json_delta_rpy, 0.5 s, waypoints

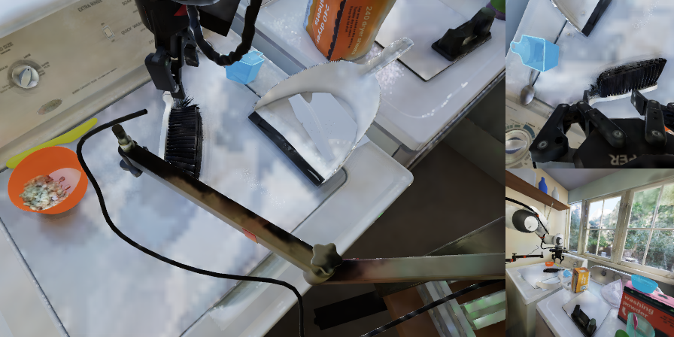R 564 -450 129, 0 2 -100, 50 87 1, 66. Camera 566 -62 533, -13 -44 -89, -96 28 0

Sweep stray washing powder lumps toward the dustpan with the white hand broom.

{"arm": {"position": {"x": 11.8, "y": -22.4, "z": -8.4}, "rotation": {"roll": -1.2, "pitch": 4.3, "yaw": 36.3}, "grip": 0.71}}
